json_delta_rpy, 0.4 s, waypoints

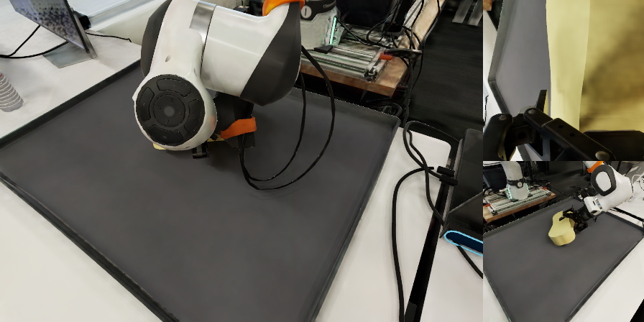R 549 -7 64, -57 -51 -65, 48 44 -76, 89. Camera 883 367 452, -54 -43 -73, -57 82 -6

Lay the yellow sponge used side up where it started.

{"arm": {"position": {"x": 23.7, "y": 21.1, "z": -10.9}, "rotation": {"roll": 0.6, "pitch": -0.9, "yaw": -0.2}}}
